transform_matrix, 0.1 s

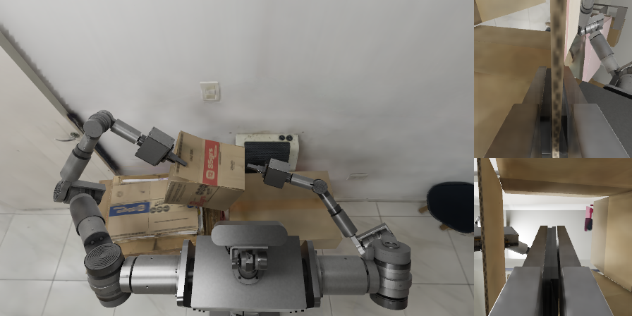R 448 -20 430, 30 95 5, 0 6 -100, 0. L 379 232 577, -26 -79 -56, 0 -57 82, 2. Camera -109 17 1438, 51 2 -86, 1 -100 -2
right matrix: 0.955 -0.004 0.296 0.448 -0.295 0.055 0.954 -0.020 -0.020 -0.998 0.052 0.430; gripper: 0.000
left matrix: 0.967 0.000 -0.256 0.379 -0.209 -0.575 -0.791 0.232 -0.147 0.818 -0.556 0.577; gripper: 0.002

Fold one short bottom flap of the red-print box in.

right matrix: 0.954 0.015 0.300 0.424 -0.301 0.051 0.952 -0.028 -0.001 -0.999 0.053 0.480
left gripper: 0.000
